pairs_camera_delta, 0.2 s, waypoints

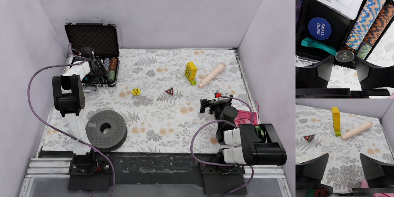R 327 2 980, -11 -76 64, 99 -16 -3, 91. L -277 -124 1125, 2 2 100, 87 -49 -1, 60. Camera 943, -2 -51 -86

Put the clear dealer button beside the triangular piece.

R: position x=+0 y=+0 z=+0 rotation rx=+0.1 ry=+0.0 rz=+0.0 | L: position x=+3 y=+2 z=-1 rotation rx=+0.1 ry=+0.3 rz=+0.3 grip=-1
